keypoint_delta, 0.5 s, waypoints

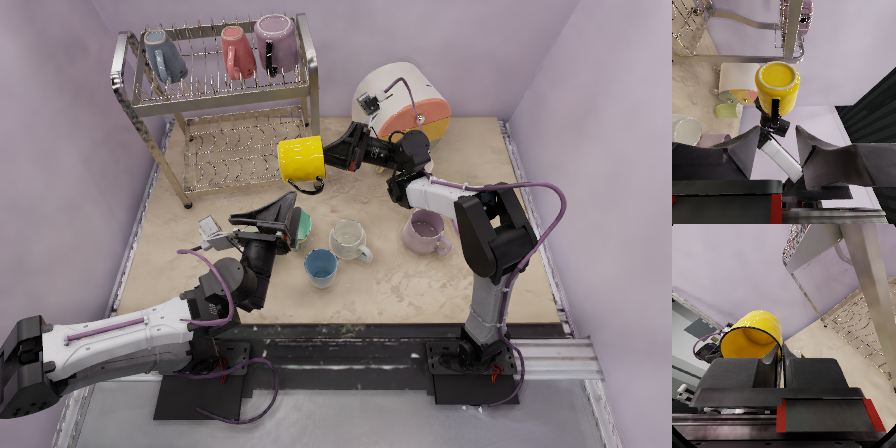R -35 568 487, -96 -23 12, -7 66 75, 5. L -84 550 346, 14 -8 99, -5 -100 -8, 57. Camera 858, 0 87 49, 100 -1 0

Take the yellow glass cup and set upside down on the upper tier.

R501499499499504502500497495 L506504545502492494493483502
